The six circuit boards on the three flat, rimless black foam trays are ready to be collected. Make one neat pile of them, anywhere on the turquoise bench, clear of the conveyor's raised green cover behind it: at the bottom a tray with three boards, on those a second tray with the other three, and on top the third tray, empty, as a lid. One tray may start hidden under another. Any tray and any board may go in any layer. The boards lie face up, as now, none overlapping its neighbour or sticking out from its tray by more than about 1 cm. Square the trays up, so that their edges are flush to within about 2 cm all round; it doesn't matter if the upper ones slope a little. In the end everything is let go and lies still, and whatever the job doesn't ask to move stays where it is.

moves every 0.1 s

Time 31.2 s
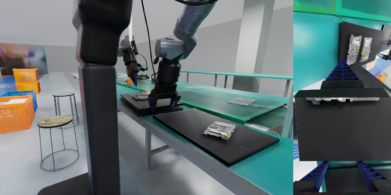C514 R517557414485594531591501540087e534446346 L484538495530589467544456422000e401481515

R496497527501497500500
R496498526
R496497527502498500500
R497498525
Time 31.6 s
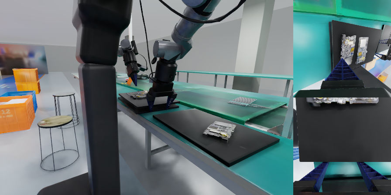C514 R515557423484594531590501543087e536451352 L484538495530589467544456422000e401481515

R499498517501498500500
R498498515
R498498515
R498498516501499500500
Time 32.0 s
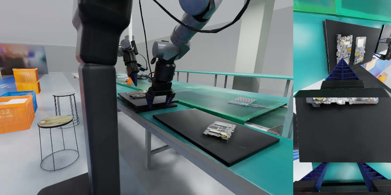C514 R513557428483594530590502544087e537453356 L484538495530589467544456422000e401481515

R499498513
R500498510e499506504
R499498510501499499500
R498498510
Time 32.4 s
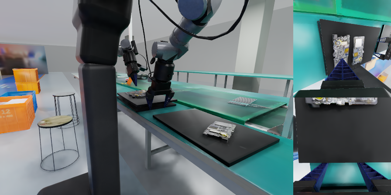C514 R513557431484594530589501546087e537455358 L484538495530589467544456422000e401481515

R498498509
R499498509
R500498509501499500500
R500498508
